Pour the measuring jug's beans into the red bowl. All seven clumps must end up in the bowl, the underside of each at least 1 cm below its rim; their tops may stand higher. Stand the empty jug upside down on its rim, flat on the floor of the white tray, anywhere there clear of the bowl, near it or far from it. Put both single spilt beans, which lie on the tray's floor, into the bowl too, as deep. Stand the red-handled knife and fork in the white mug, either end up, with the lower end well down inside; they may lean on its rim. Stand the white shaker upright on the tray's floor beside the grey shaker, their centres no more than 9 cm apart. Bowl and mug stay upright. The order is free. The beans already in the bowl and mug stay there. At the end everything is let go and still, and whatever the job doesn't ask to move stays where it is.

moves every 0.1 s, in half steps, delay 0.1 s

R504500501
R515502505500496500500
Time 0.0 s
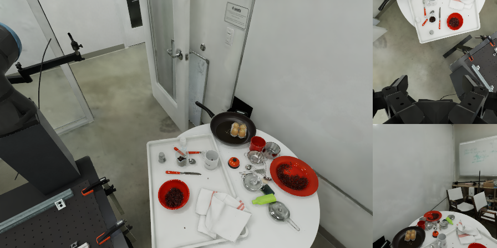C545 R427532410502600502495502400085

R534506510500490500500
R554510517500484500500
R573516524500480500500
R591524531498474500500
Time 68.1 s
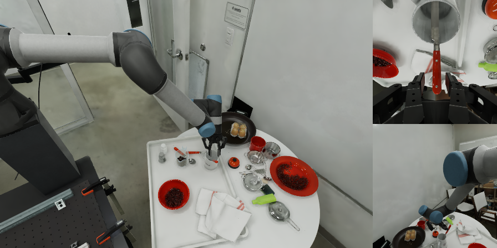C545 R537709402503578437600500505034

R502382522516514485509
R503376506521518482517
R505376503521520480509
R506376499523520482517
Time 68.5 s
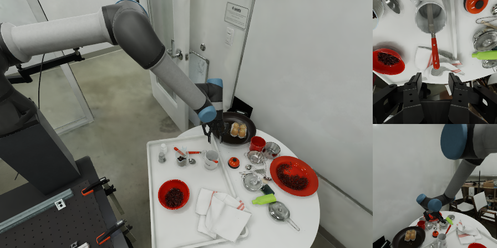C545 R537689406504583445600492496047

R506378499523520480509
R506376499523518480517
R506376499521520480509
R506376499521520482517
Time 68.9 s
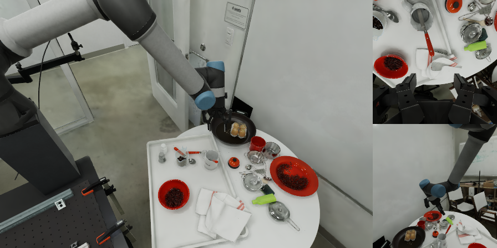C545 R537667407509590456597482482064

R506376497523520482509
R504376499523520480516
R506374497523520480509
R506418497514514487508
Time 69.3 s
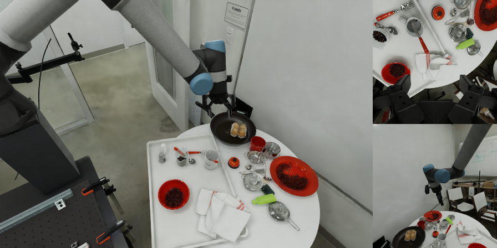C545 R537646407515594468591475467080

R505462495505506495500
R504496497
hold
hold
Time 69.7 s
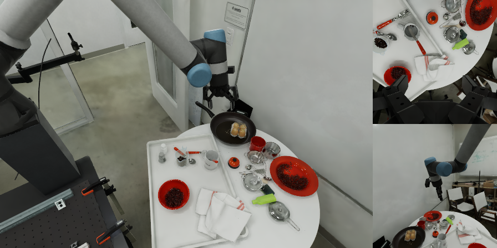C545 R538638407517594471588473462085

hold
R502504500
R504516501501502496500
R509536505505506491500
R512558510508512486500
R513578514510516486500
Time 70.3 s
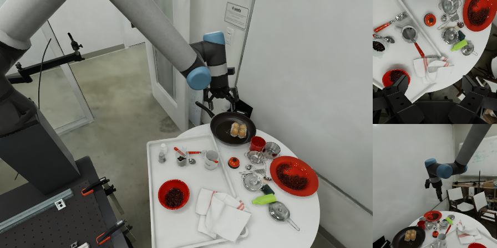C545 R539641407520594472586470460085

R513594516513518481500
R511608518515520479500
R507618519518522474500
R499626518520524474500
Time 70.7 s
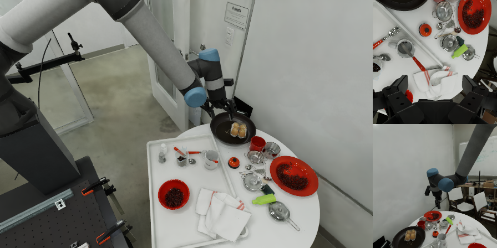C545 R542658410528593477577464447085

R491632520524524473500
R481636520526526473500
R471636517527526471500
R456632514527528471500
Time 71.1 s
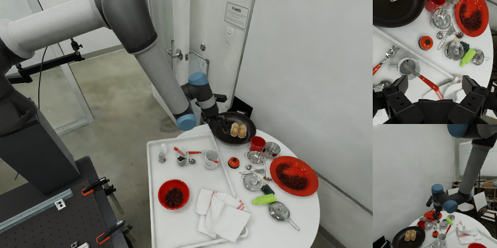C545 R540681414541590485560461431085

R443628512530526472500
R433620512532524472500
R422614510532522474500
R414602505532522474500
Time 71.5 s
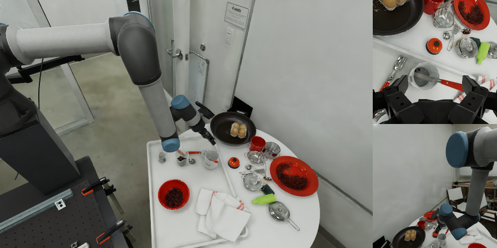C545 R530703416556583494541466415085

R405592503532522476500
R399580502533520478500
R397570502531516480500
R396558500529514481500
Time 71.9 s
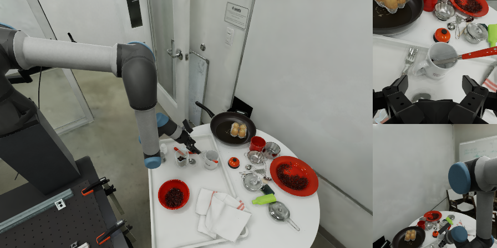C545 R514719416567574501524479405085

R400548497525512483500
R408538496524510486500
R418530496520508488500
R431522498517506491500
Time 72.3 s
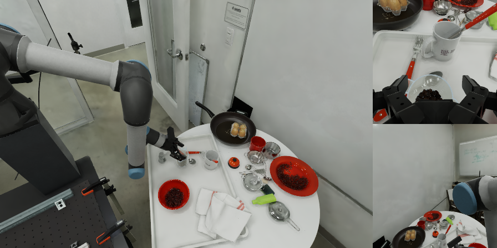C545 R497726416575565507516493401085

R447516497513506494500
R467510498508502497500
R484506499
R492502501
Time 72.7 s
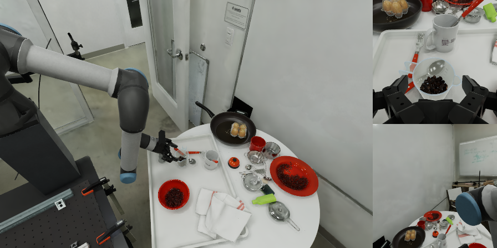C545 R489729415578562510512500401085

R494502501
R496502499
R496502499
R496502499
R496502501
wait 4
R502512500
R504524501
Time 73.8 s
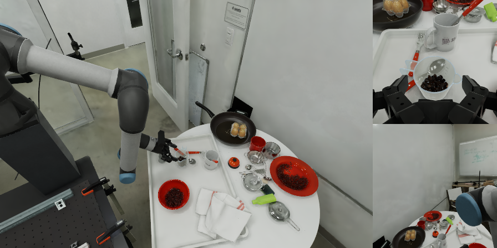C545 R488729415578562510513500401085

R509532503
R509532503
R509532503
R505528503
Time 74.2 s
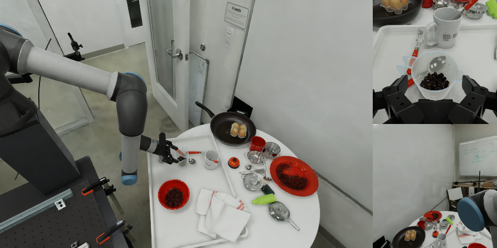C545 R489734416578562510513500401085

R513524504
R519522505
R527522503
R525522504
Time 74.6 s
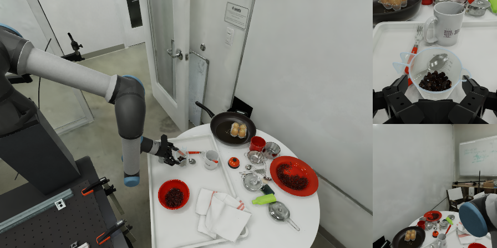C545 R492739416578562510513500401085

R527522503
R521520502
R513512502500498500492
R504504499500498500492
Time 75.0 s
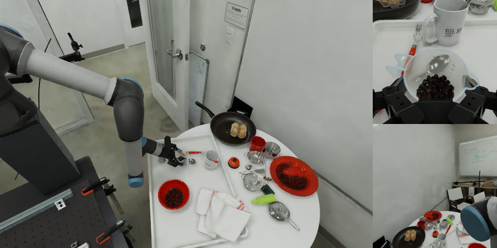C545 R496742417578562510513500401085

R502500500500500500492
hold
hold
hold
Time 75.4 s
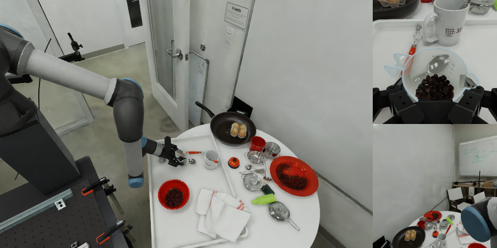C545 R496743417578562510513500401077

hold
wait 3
R502500500500500500460
R502500500500500500460
R502498500500500500460
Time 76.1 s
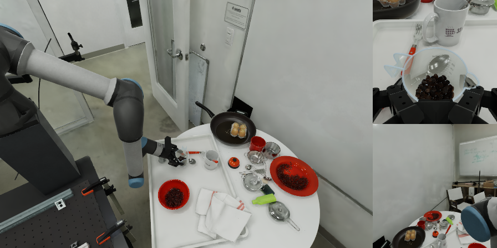C545 R496743417578562510513500401076

R500496500500500500460
R500490500500500500460
R502484500500500500460
R504448501499496504490
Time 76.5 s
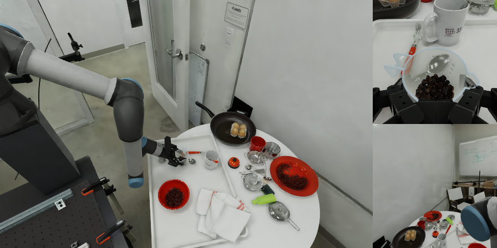C545 R495742417578562510513500401075

R504416501495492509490
R504392501493486516490
R504390501489484518490
R504390501489484520490
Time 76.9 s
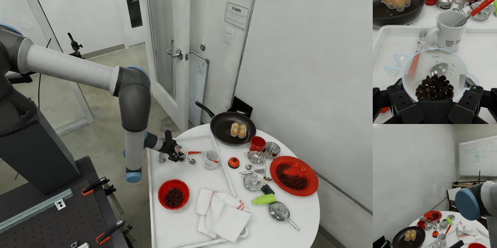C545 R495729417572568512519498402075

R504392501487484521490
R504392501489484520490
R504392501489482520490
R504428501494490513490
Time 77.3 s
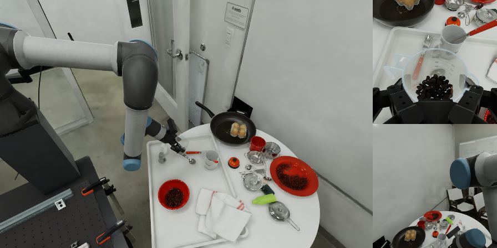C545 R495710417561578514529494405076

R506466501497496505490
R504496499
R502496500
hold
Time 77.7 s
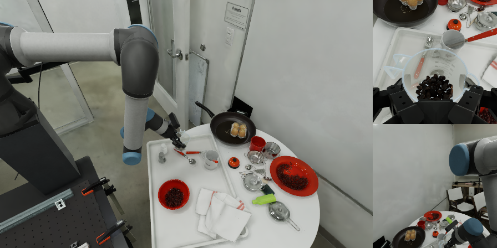C545 R495704417557581514532493406076

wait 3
R504500497498498500490
R508504490496496501490
R514512477491492504490
R522518464485490507490
R525526449479486510490
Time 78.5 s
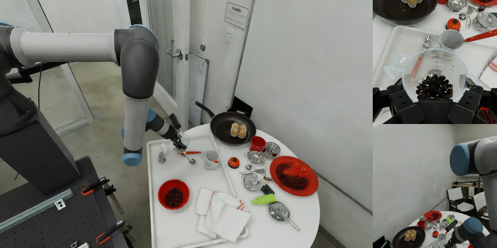C545 R497705414556582512536490407076

R532528438477484510490
R536530427476480512490
R538532418474476515490
R537532410473472519490
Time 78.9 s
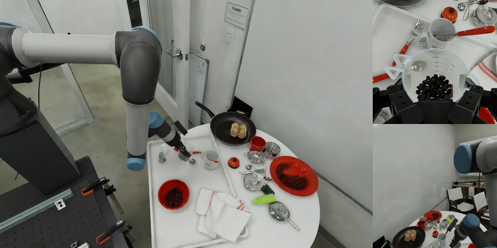C545 R501711403548587506547480414076

R534534403473470521490
R531532397474470523490
R528530394476468523490
R524528392478466524490
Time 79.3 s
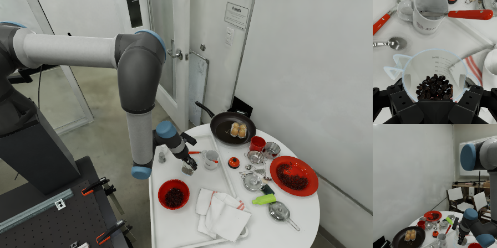C545 R506718386535594499565475429076

R519526391482464526490
R513522392486464527490
R510518395488464526490
R505514400490466524490
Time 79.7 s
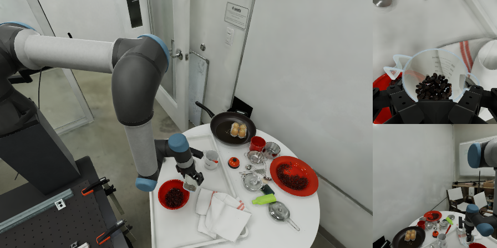C545 R508723367520598495583481448076

R502510406494468521490
R499508415498470521490
R497504423499472518490
R496502434499476516490
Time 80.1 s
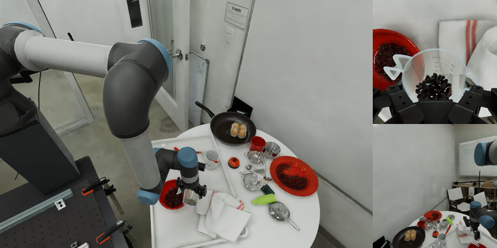C545 R508726351507600495594492467076

R496500446500482512490
R501500459500486510490
R501498473501492504490
R503496485
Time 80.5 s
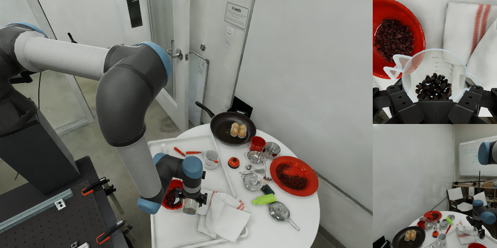C545 R506727342499600495598500478076

R505494493
R506496497
R506496497
R506496497
R504496497
R504498497
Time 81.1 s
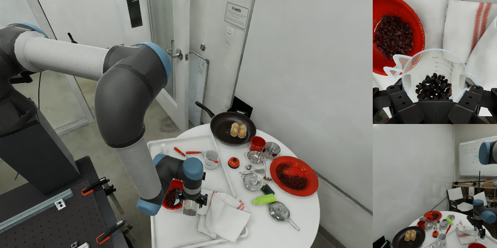C545 R506726341499600495598500479076

hold
hold
hold
hold
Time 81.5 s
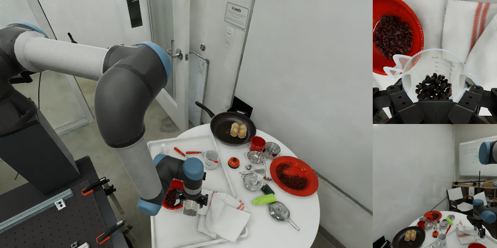C545 R507726341499600495598500479076

R482502501500506500490
R440508505500524500490
R386512512500546500490
R347510519500562502490
R334502525500566502490
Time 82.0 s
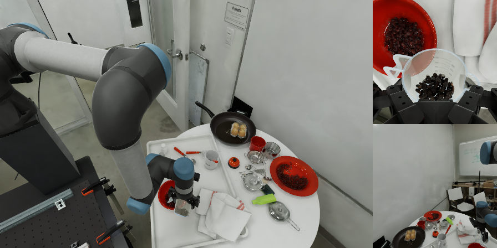C545 R494727342499600495592499461076

R350494525500560502490
R394494521500542500490
R447498511500520502490
R481504505
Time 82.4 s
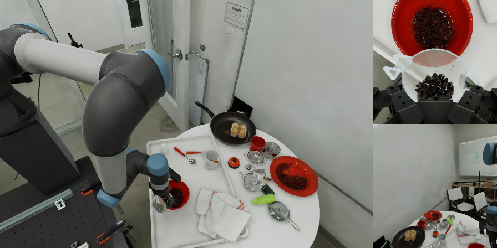C545 R472726345497600496575499434076

R491504504
R494504503
R494504503
R494504503
R494502503
R496502503
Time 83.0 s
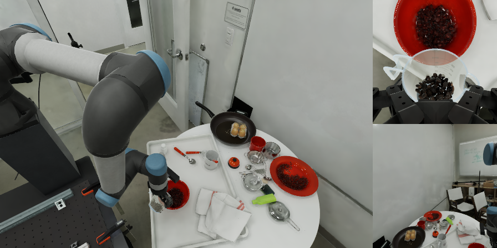C545 R471726346496600496574500433076

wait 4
R503504504488500510490
R505506507477500520490
R512506508468500528490
R514502508468500528490
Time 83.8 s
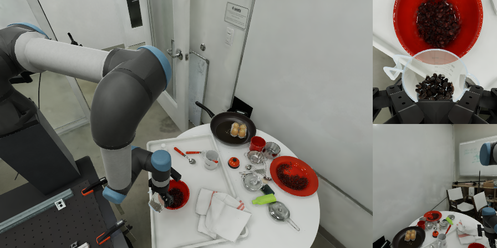C545 R470727347488598488574501433076

R518500507466500528490
R519500507466500528490
R519498507468500526490
R516498507470500526490
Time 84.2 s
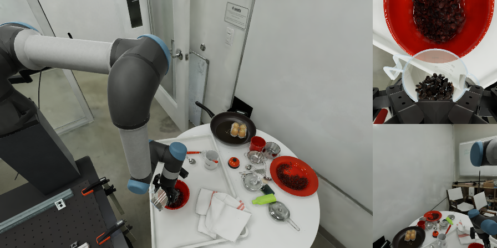C545 R472728348470590468574501432076

R511498506482500515490
R511500506484500515490
R507500507484500515490
R509500506480498516490
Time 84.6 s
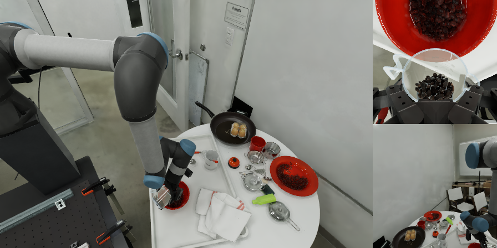C545 R474728350460581457574500432075

R507498505480498516490
R507500505480500516490
R507498505482500515490
R505498505484500515490
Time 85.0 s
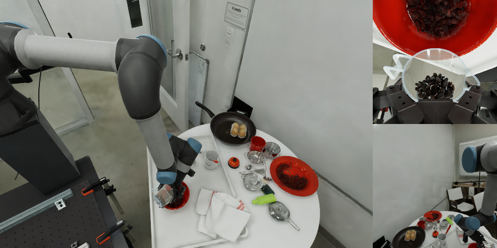C545 R475728351452570447574500433075

R505496503485500517490
R505494503481500518490
R505494503481500518490
R505494505480500516490
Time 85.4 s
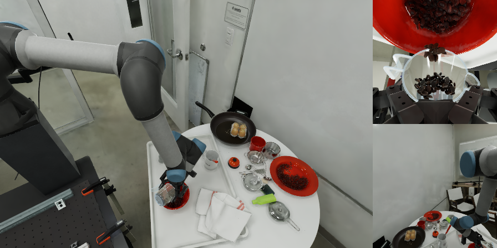C545 R475727351445559440574500433075

R505494503481500518490
R505494503481500518490
R505494503481500518490
R505494503480500516490
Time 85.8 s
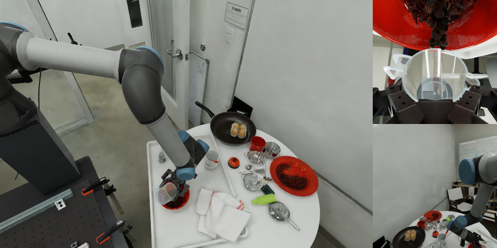C545 R476726352439544434574500432075

R505494503481500518490
R505494503481500518490
R505494503481500518490
R502496502488498510490
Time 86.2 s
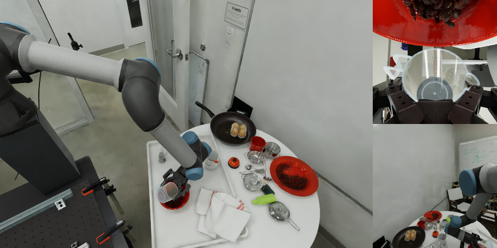C545 R477725353435529430574500432075

R502498502495498505490
R500500500
hold
hold
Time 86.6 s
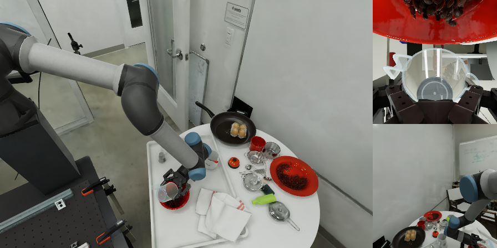C545 R477725353435524428574500433075

hold
R513464530509496494490
R523430559518492489490
R534410589527486483490
R542416598529484481490
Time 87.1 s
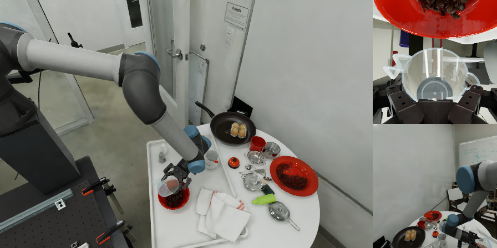C545 R478718359438532428576502435075

R545420604531484478490
R543418604531484478490
R543418604531484480490
R543416606529484481490
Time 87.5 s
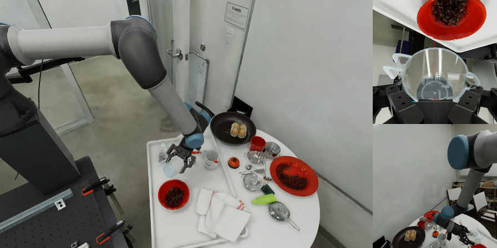C545 R485704377451552430583503444075

R530446568518490487490
R513474530509496494490
R504496501
R502496502
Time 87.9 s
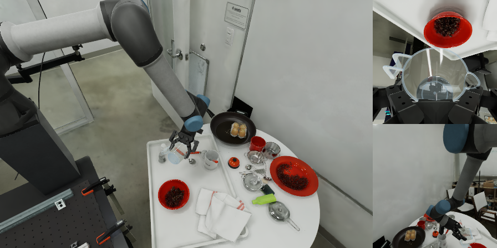C545 R490695388459562434586503449075

R504496499
R504496499
R502496500
hold
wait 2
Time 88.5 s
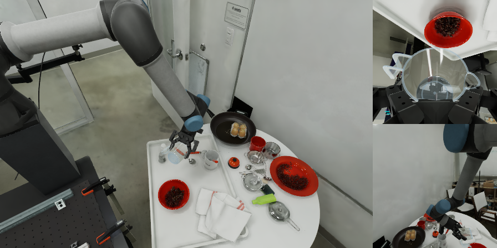C545 R490695388459563434586503449075

hold
R505524505504500497490
R513582516513496492490
R522658531524490486490
R519712539531484480490
R509724541533482480490
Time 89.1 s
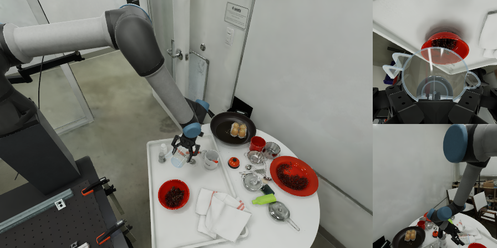C545 R493712392465571439588502453075

R498694535527482481490
R492632522518486489490
R490564510509492494490
R490522502
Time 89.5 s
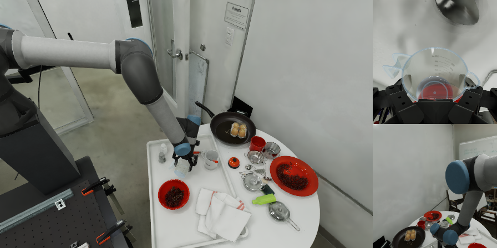C545 R495742397480583449592499462075

R490508500
R494506499
R492506499
R494506499
R494506499
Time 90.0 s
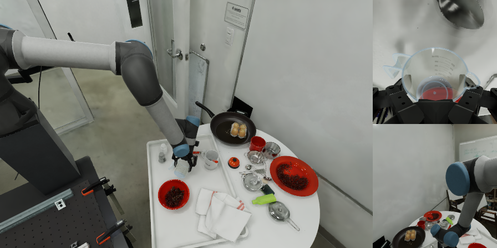C545 R494743398480584449593499462075

R496504499
R496502499
hold
hold
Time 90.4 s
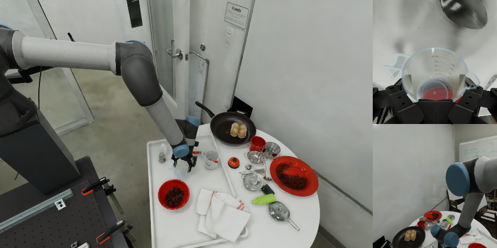C545 R494744397480584449593499462075

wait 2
R500506500
R500510500
R500510500
R500508500
R500508500
R500508500
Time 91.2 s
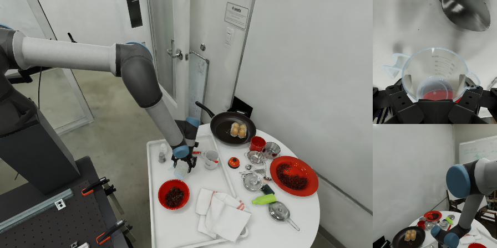C545 R494745397480584449593499462075

R500506500
R500502500498500500514
R500502500498500500510
R500500500500500500510
